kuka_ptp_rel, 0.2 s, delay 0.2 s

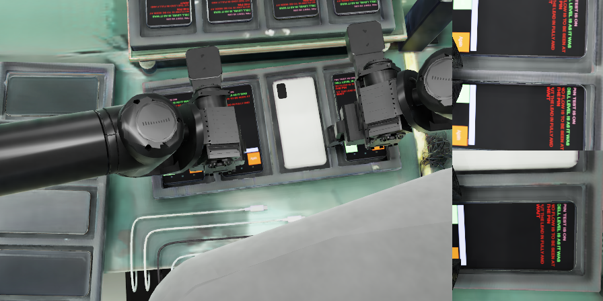R joints -68 -43 110 -98 -134 20 -59, 326 -196 22, 3 -12 -99, 4 -99 12, 61. L joints -58 31 -100 -98 139 7 68, 303 51 27, 1 0 -100, 6 -100 0, 11. Camera 150 46 929, 19 -1 -98, -8 -100 0

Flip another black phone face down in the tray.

R: PTP_REL {A1 -0.05, A2 -0.18, A3 0.09, A4 0.22, A5 0.13, A6 0.25, A7 0.27}
R: GRIP(62.4)
L: GRIP(0.0)
